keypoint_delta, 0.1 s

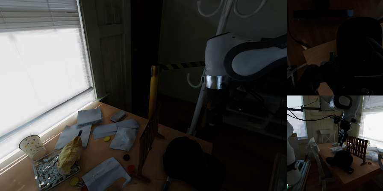R 312 398 425, 17 96 -22, -72 -3 -69, 68. Camera 642, 1 53 85, 100 -3 0

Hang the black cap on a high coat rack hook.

R546529522440509451466478485
